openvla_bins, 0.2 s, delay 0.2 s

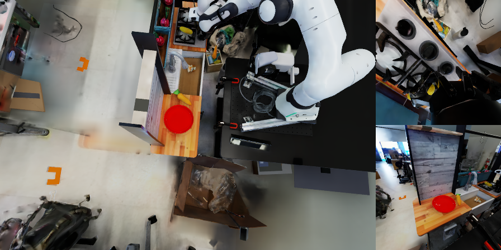R 90 -603 1274, -2 22 98, 64 75 -16, 54. Camera 1144, 2 -21 -98

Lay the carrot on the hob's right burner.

128 126 118 128 128 128 156
